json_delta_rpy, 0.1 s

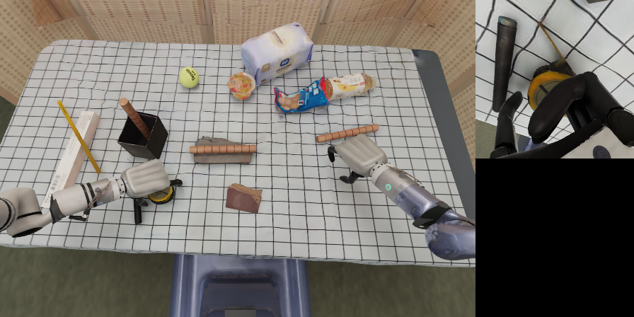R 369 -261 86, -10 25 -96, 93 36 0, 44, tips -9 87 125, -20 125 145, -22 77 84, -37 81 73, -51 82 59. L 310 232 25, -22 -14 -97, 54 -84 0, 95, tips 0 66 142, 12 153 148, 16 79 82, 31 83 70, 47 86 60. Camera 142 7 739, 36 1 -93, 1 -100 -1

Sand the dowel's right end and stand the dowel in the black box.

{"right": {"grip": 0.49}, "left": {"position": {"x": -0.7, "y": -0.1, "z": 11.6}, "rotation": {"roll": -0.1, "pitch": 0.1, "yaw": 0.1}, "grip": 1.00}}
